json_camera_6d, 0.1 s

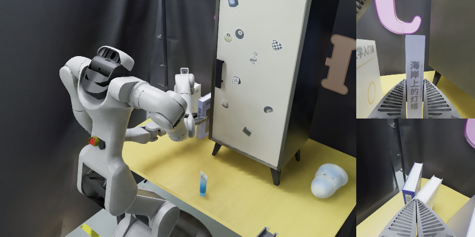R 32 -147 2238, 0 5 100, 100 0 0, 0. L 130 -11 2244, 78 -22 58, 61 45 -65, 40. Camera 1404, 0 -83 -56
{"right": {"position": [0.032, -0.147, 2.238], "rotation": [0.001, -0.999, 0.051, 1.000, 0.001, -0.001], "gripper": 0.000}, "left": {"position": [0.130, -0.011, 2.244], "rotation": [0.115, -0.867, -0.484, 0.614, 0.445, -0.652], "gripper": 0.040}}

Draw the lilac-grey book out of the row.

{"right": {"position": [0.031, -0.142, 2.238], "rotation": [0.004, -0.998, 0.061, 1.000, 0.004, 0.001], "gripper": 0.000}, "left": {"position": [0.100, 0.004, 2.212], "rotation": [0.109, -0.864, -0.492, 0.611, 0.449, -0.652], "gripper": 0.000}}
